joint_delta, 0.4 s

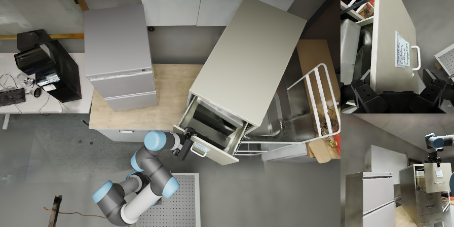R joints -229 -106 61 -77 -106 71, 292 -240 715, 11 -56 -82, -79 45 -42, 85. Camera 120 -141 1720, 30 0 -95, 0 -100 0

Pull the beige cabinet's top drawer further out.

R501515457526498502500
